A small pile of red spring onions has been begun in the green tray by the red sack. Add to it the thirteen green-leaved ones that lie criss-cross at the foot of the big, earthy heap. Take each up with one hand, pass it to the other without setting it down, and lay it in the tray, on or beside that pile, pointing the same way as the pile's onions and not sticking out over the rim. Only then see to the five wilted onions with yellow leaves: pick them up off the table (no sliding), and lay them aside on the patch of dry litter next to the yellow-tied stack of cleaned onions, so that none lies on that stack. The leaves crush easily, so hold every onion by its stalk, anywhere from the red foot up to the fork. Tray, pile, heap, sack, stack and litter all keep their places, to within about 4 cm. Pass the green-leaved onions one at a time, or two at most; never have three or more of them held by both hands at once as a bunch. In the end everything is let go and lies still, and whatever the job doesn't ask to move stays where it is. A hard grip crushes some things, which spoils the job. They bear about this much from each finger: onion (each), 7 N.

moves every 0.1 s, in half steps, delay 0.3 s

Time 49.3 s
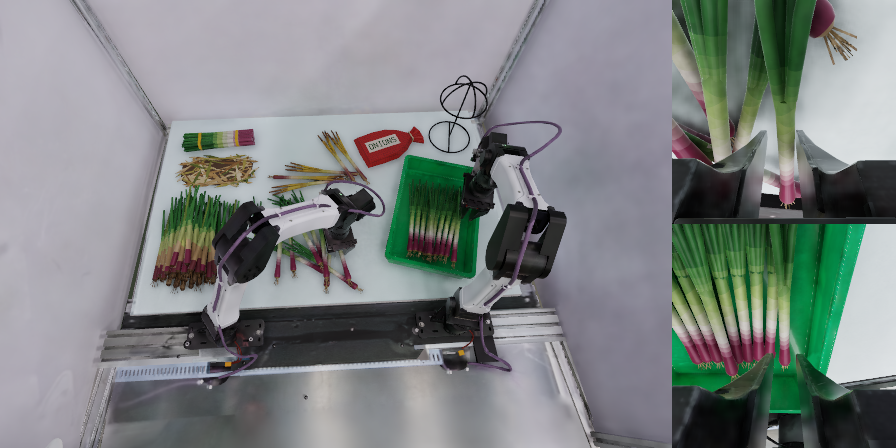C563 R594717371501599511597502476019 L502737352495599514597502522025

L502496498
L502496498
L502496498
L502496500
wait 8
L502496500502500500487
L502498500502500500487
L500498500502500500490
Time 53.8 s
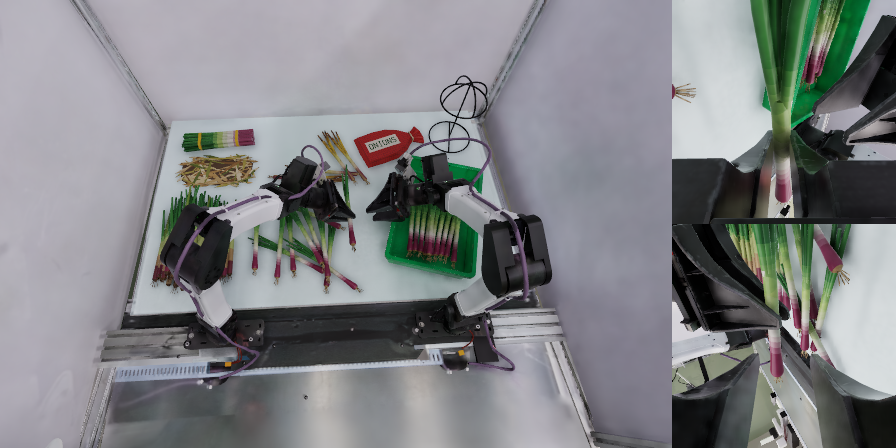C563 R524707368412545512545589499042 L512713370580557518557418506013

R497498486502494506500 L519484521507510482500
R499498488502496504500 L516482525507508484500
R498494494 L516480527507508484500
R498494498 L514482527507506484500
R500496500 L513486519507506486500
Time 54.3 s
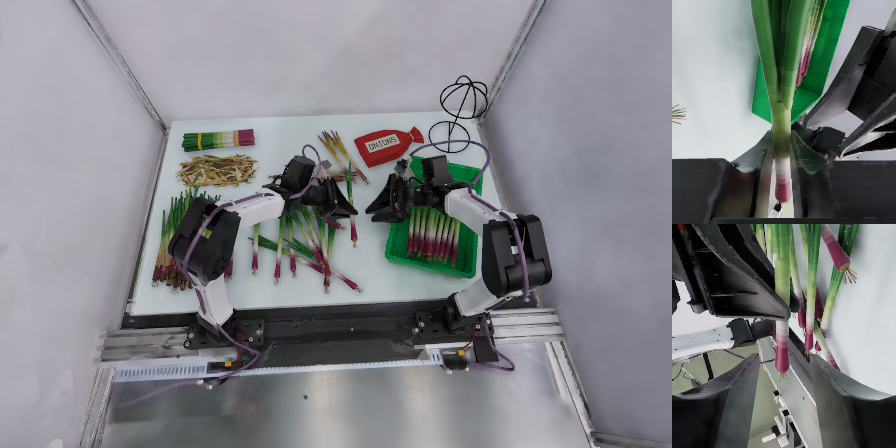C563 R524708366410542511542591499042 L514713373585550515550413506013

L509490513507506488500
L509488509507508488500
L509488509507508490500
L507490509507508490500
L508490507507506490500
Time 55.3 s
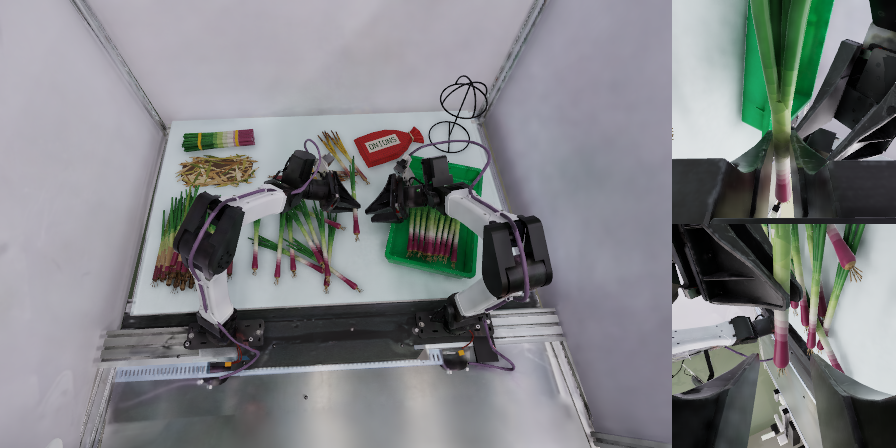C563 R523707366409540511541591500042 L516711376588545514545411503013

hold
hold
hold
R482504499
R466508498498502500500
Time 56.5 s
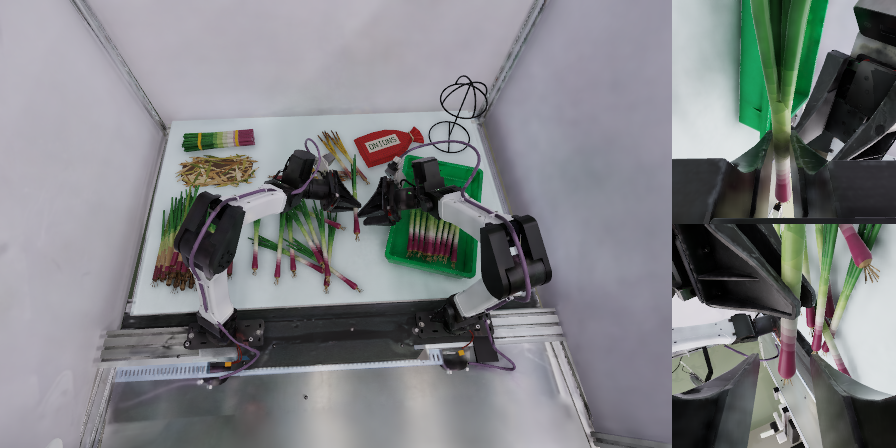C563 R518707364409540508540592502042 L516710376589543514543410501013

R481528513494508498500
R481524515494508498500
R485522515494508498500
R491520515494508496500
R495518514496508496500
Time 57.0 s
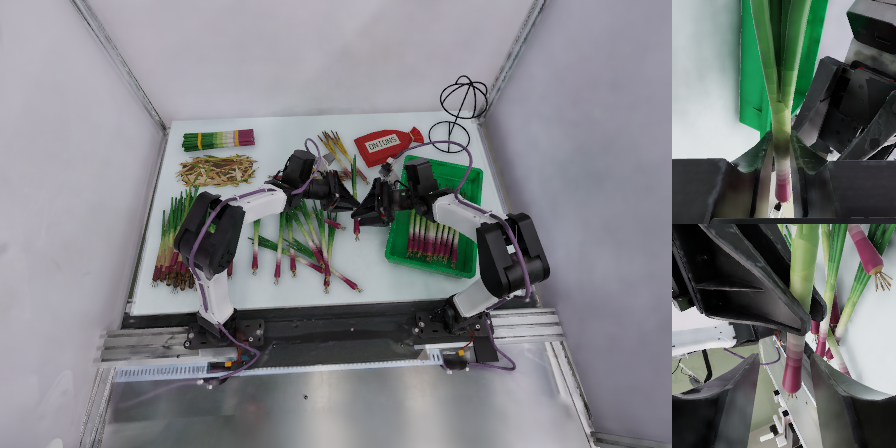C563 R514708364408539508540592502042 L516710376589543514543410501013

R497518514496508496500
R497518512496508498500
R497516512496506498500
R499516510496506498500
R500510506
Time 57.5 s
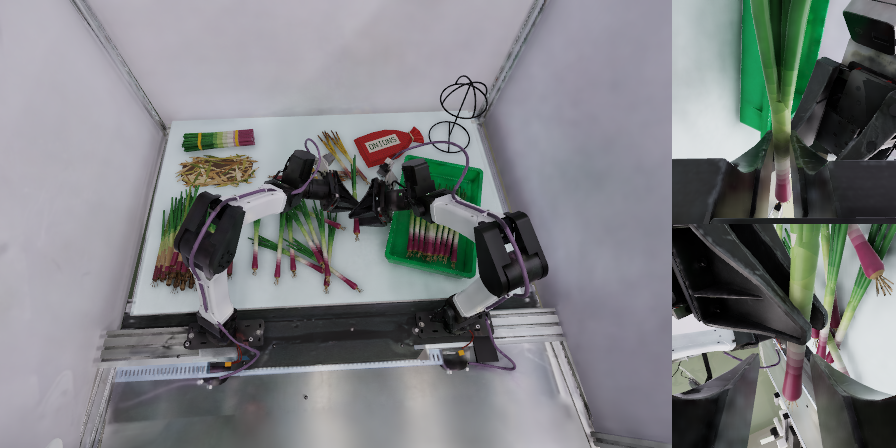C563 R512709364409540509540592502042 L516710376589543514543410501013

R500504504
hold
hold
hold
hold
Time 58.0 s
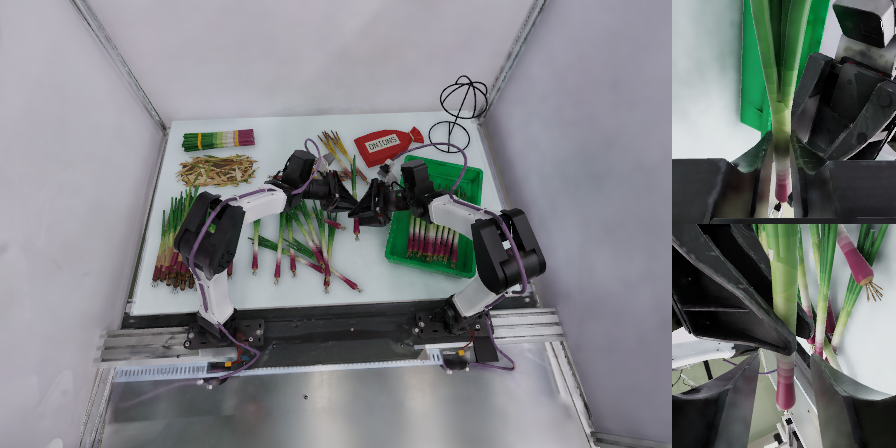C563 R512711365410541511541591499042 L516710376589543514544410501013

R500500498500498500469
R500500498500498500469
R500498498500498500478
hold
hold
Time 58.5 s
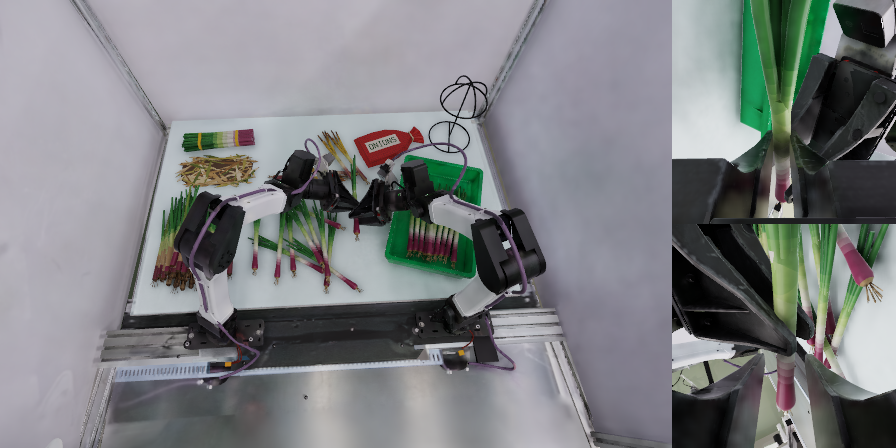C563 R512711366410541512541591498024 L516710376589543514543410501013

hold
L500500500500500500522
L500500500500500500522
L500500500500500500516
hold
R498496500
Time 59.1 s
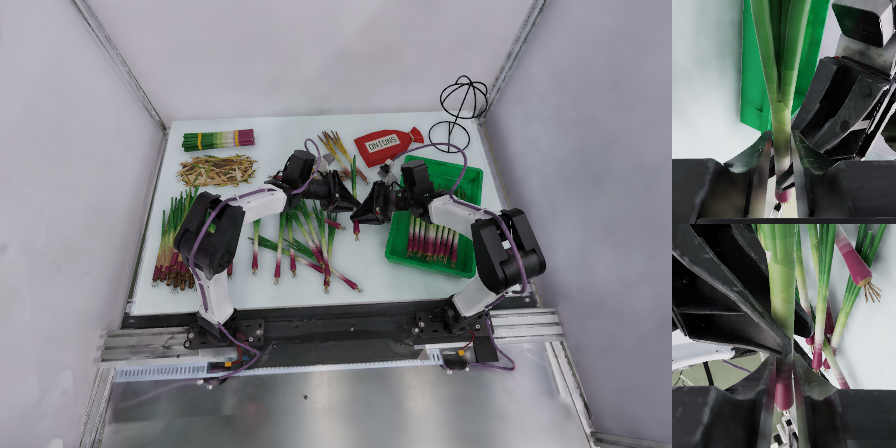C563 R512711366410541512542591498013 L516710376589543514543410501025

R498496500
R498496502
R498496502 L478492499
R498496502 L454482495
R524496504 L442480492499496514500
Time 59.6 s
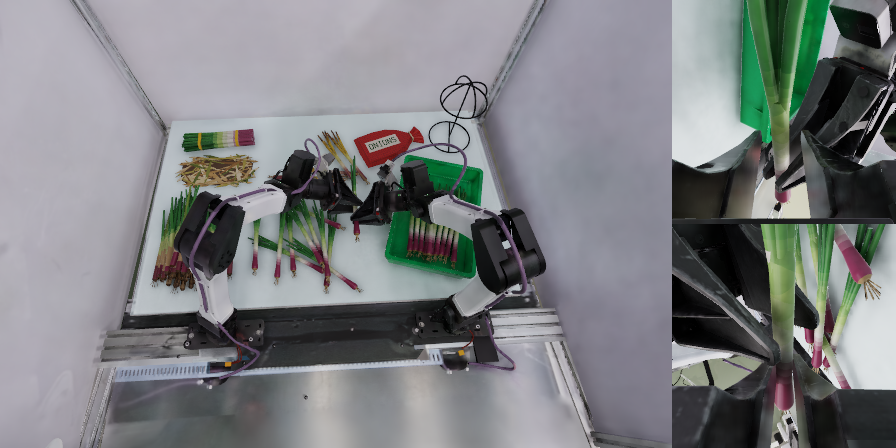C563 R512711365410542511542591498013 L516710376589543514543410501034

R550494505 L441470486502492524500
R568496506501506486500 L449470481504490536500
R576494507502510472500 L453478481503486544500
R572490501503512460500 L453488483501484548500
R572492499503512450500 L451494485499482550500
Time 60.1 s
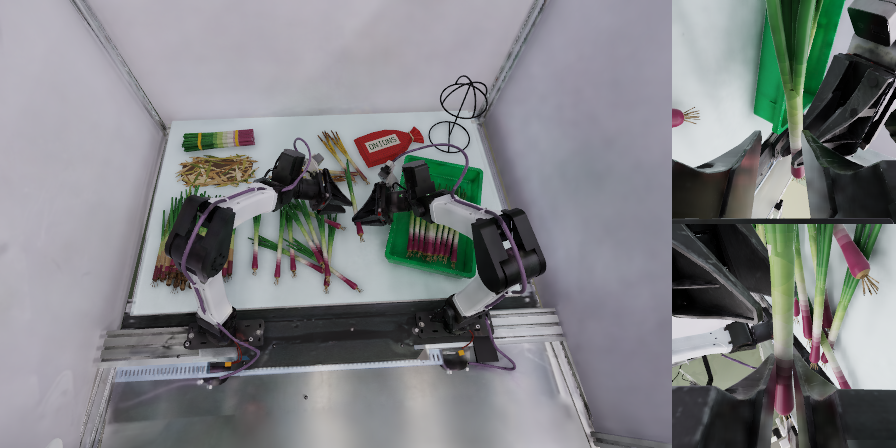C563 R515712365410542509542591498013 L508710376585550517550414505034

R580502497500516444500 L449496481497482552500
R588514498496518440500 L451496477495482552500
R591518494492520437500 L453494477495482552500
R593516492492520435500 L452494475495482552500
R595514494492520435500 L450494475493480552500
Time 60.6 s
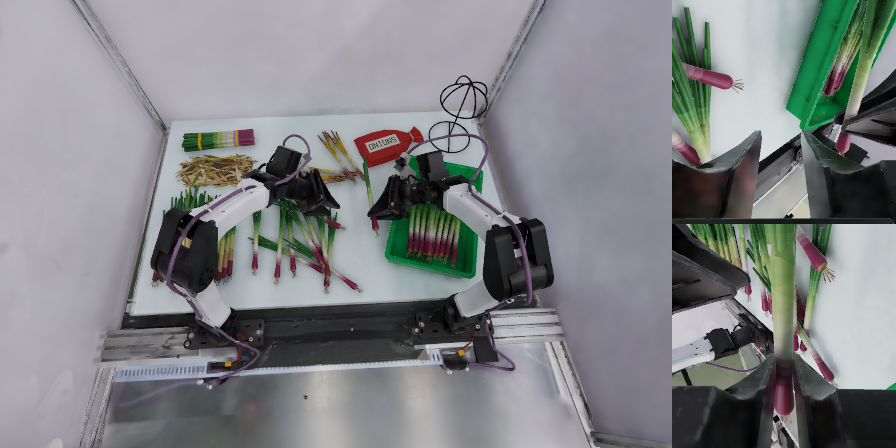C563 R525708367420558514559581498013 L498710374565572524571431513034

R597512494492520435500 L448492474493480552500
R597520494492522435500 L445490476491478549500
R597526494490522435500 L445492476489476549500
R591540494488522435500 L448502474485476549500
R583550493488520435500 L448512474483474551500
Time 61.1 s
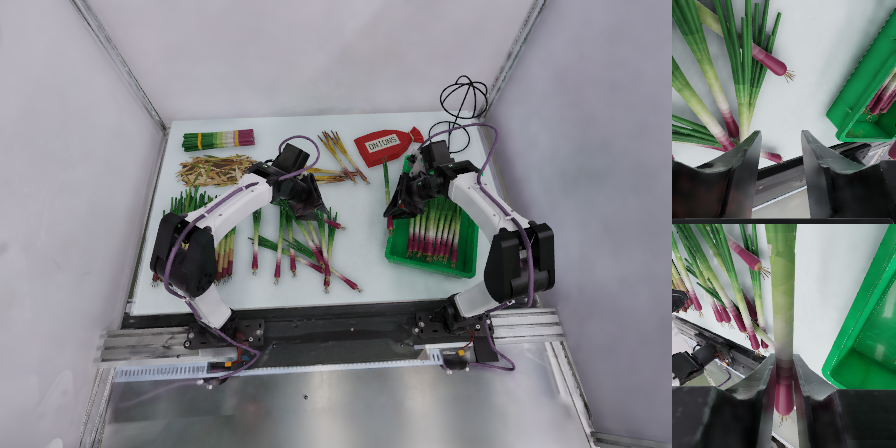C563 R537709367444581517581558490013 L489712370538589525587456523034

R569564495486520435500 L452528475478474553500
R559572494484522435500 L454538475476474553500
R544572497487520449500 L461546477481478543500
R540566501494518464500 L469546482488484531500
R536558502500516476500 L477540484493488522500
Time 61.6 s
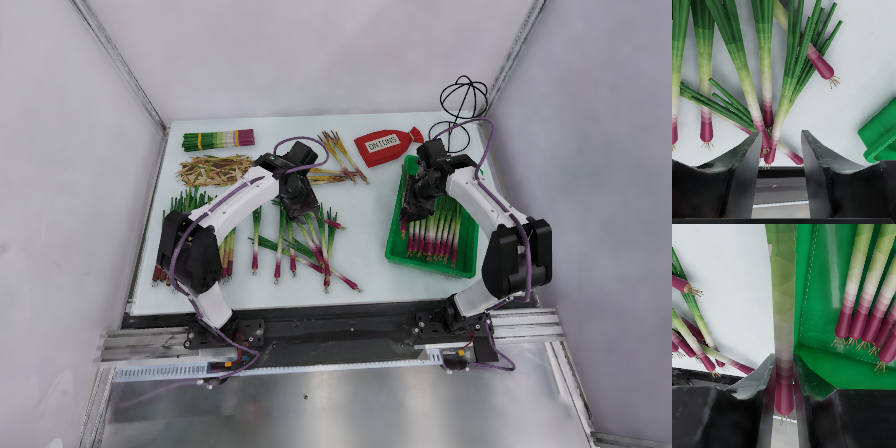C563 R548715367473595516594530481013 L481713367511597520592482536034

R532550502501514482500 L483534487495490516500
R528548500501514484500 L489528489495492514500
R524546500499512486500 L494520494497494510500
R524546498499512486500 L498514494497496508500
R524544496499512488500 L498512494497496508500
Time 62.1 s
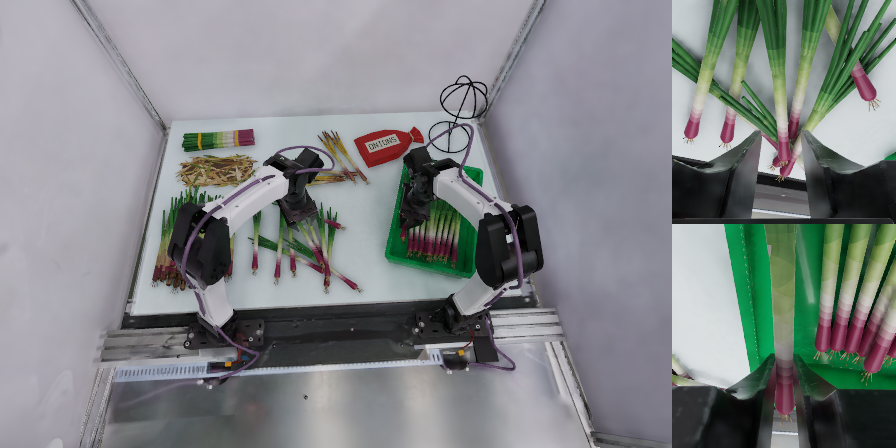C563 R550724366486598513596516478013 L477719365496599514590497543034

R524538494499512488500 L498512494497496508500
R524536494499512488500 L498512494497496508500
R524536494497512488500 L498510494498498506500
R525536492497510488500 L498506494
R525536492497510488500 L498500496
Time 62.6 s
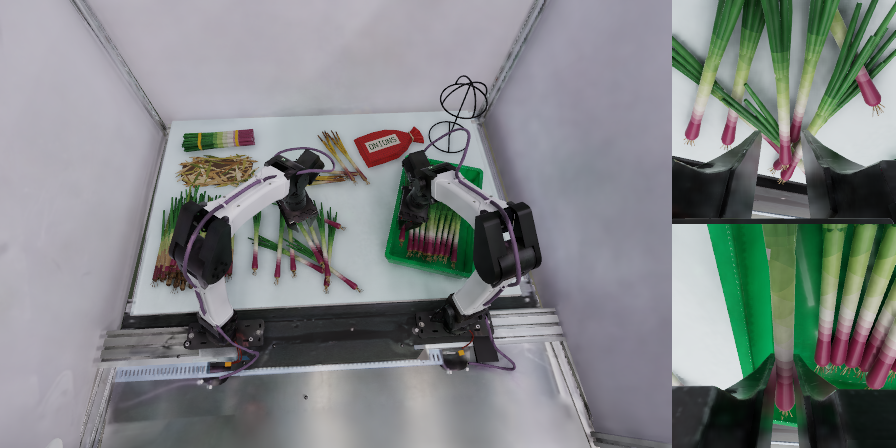C563 R550728367487598514596516478013 L476720365494599514590499544034

R525528492499510488500 L498500496
R524524494499510488500 L498500496
R524522494499510488500
R524520494497510488500
R525520492497510488500
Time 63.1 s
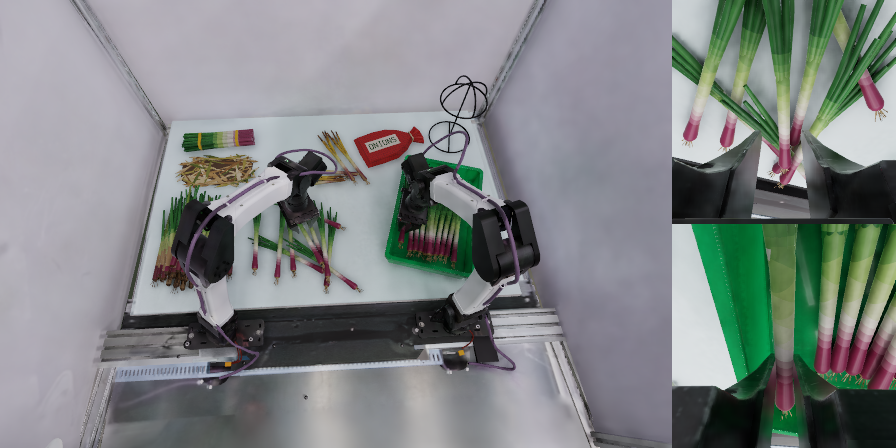C563 R550730367487598513596516477013 L477721365493599514589500545034

R525520492497510488500
R521518491499510488500
R514512495499508492500
R508506499500504494500
R504500502
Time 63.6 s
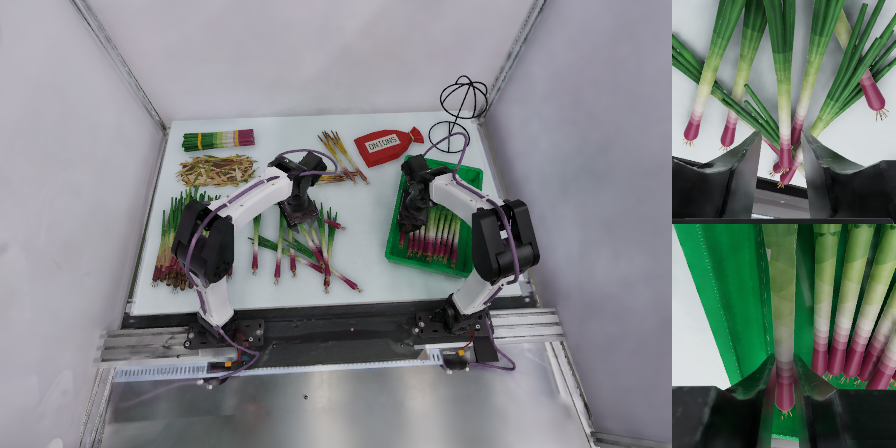C563 R551732366490599513596513476013 L476721365492599514589501545034

hold
hold
hold
hold
R498498500500500502507 L502514498500500500485
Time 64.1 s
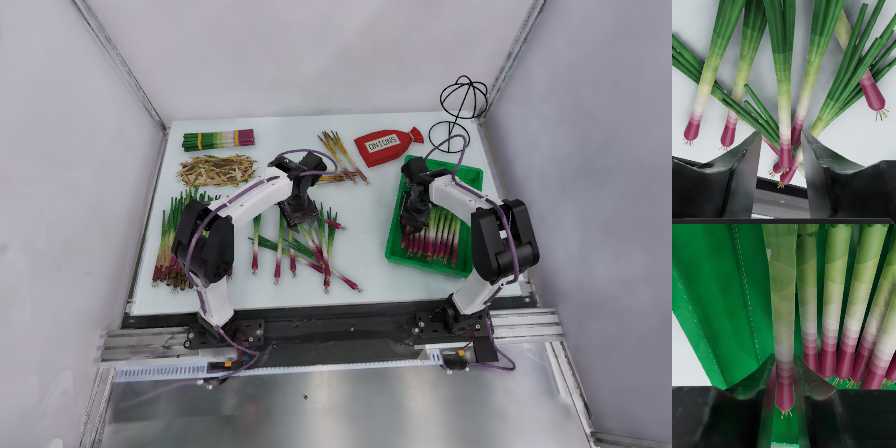C563 R553733366494599513596510473013 L476721365492599514589501545034

R498498500500500502507 L504528496500498500485
R498486500500500502506 L502548496500498500489
R498474500 L506560502
R498452500 L507554511
R498436500 L511540515506498496500
